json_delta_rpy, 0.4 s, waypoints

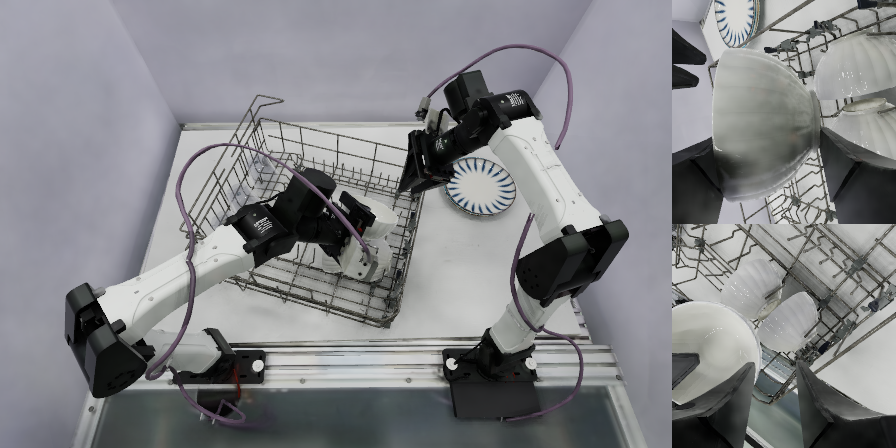R 323 -115 264, 16 56 -81, 22 -82 -53, 35. L 237 -9 248, 20 -79 -58, -58 38 -72, 62. Camera -111 43 856, 50 0 -87, -1 -100 0

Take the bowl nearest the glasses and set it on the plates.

{"right": {"position": {"x": -4.0, "y": 6.0, "z": 0.0}, "rotation": {"roll": 0.0, "pitch": 0.0, "yaw": 1.1}}, "left": {"position": {"x": 5.9, "y": -12.0, "z": -8.0}, "rotation": {"roll": 0.6, "pitch": -7.0, "yaw": -1.1}, "grip": 0.25}}
